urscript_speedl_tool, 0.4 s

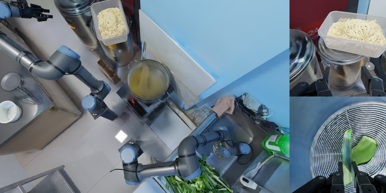R 737 1457 -97, 0 100 0, -58 0 -81, 15. L -662 853 814, 69 58 43, 53 0 -85, 50. Camera 1510, 0 97 25, 100 0 0

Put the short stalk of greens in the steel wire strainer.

speedl(in_tool([0.000, 0.000, 0.000, 0.00, 0.00, 0.00]), a=5) # right
rq_move(163) # right
speedl(in_tool([0.000, 0.000, 0.000, 0.00, 0.00, 0.00]), a=5) # left
rq_move(110) # left
